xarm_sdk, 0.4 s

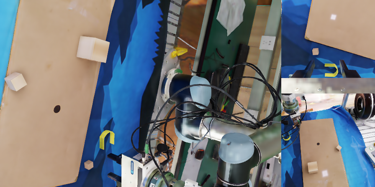R 411 233 121, 0 0 -100, 24 -97 0, 56. Camera 1072 -73 656, -81 10 -58, -59 -17 79
arm.set_servo_cartesian([411.4, 233.2, 120.5, 179.8, 0.0, 13.9])
arm.set_gripper_position(427)

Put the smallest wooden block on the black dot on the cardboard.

arm.set_servo_cartesian([386.8, 276.5, 70.2, 179.8, 0.1, 17.4])
arm.set_gripper_position(385)
